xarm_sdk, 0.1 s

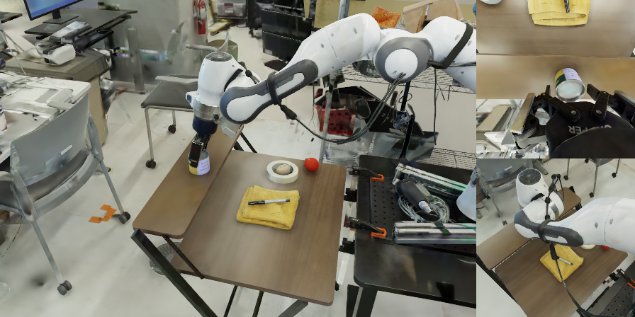R 830 73 167, 22 2 -98, -9 100 0, 88. Camera 393 1059 882, 25 -80 -55, -95 -30 0
arm.set_servo_cartesian([830.2, 72.5, 167.0, 179.8, 12.7, -175.0])
arm.set_gripper_position(844)

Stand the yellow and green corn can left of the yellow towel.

arm.set_servo_cartesian([829.4, 71.2, 164.1, 179.6, 13.7, -175.1])
arm.set_gripper_position(463)
